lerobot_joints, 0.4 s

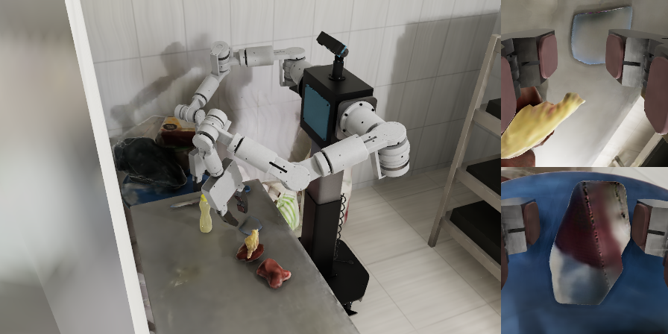R joints -3 76 -21 -59 100 71 -77, 515 -275 -152, -2 -1 -100, 88 48 -2, 91. L joints -162 -94 125 -53 -60 124 11, 509 226 102, -31 -19 -93, -79 -50 36, 53. Camera 909 1477 1232, -28 -78 -56, -94 34 0
{"right_j1.pos": -3.4, "right_j2.pos": 75.8, "right_j3.pos": -21.3, "right_j4.pos": -58.5, "right_j5.pos": 99.6, "right_j6.pos": 70.7, "right_j7.pos": -77.4, "right_grip.pos": 90, "left_j1.pos": -161.9, "left_j2.pos": -94.0, "left_j3.pos": 124.6, "left_j4.pos": -53.0, "left_j5.pos": -59.5, "left_j6.pos": 123.5, "left_j7.pos": 10.6, "left_grip.pos": 52}

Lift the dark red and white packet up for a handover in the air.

{"right_j1.pos": -3.8, "right_j2.pos": 76.3, "right_j3.pos": -21.4, "right_j4.pos": -57.9, "right_j5.pos": 99.5, "right_j6.pos": 70.8, "right_j7.pos": -77.3, "right_grip.pos": 90, "left_j1.pos": -161.7, "left_j2.pos": -94.1, "left_j3.pos": 124.6, "left_j4.pos": -53.0, "left_j5.pos": -59.6, "left_j6.pos": 123.4, "left_j7.pos": 10.9, "left_grip.pos": 52}
